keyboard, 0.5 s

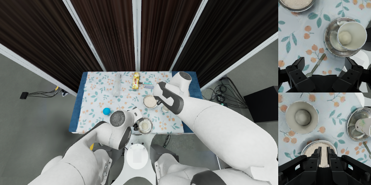R 159 752 228, -24 96 -15, -68 -27 -69, 13. L -32 766 95, 18 98 10, 48 0 -88, 85. Camera 881, 0 92 38, 100 0 0

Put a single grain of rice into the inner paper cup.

R> a24 f2 w1 i8 q18 l5 L> a67 f4 w24 k1 j3 x1
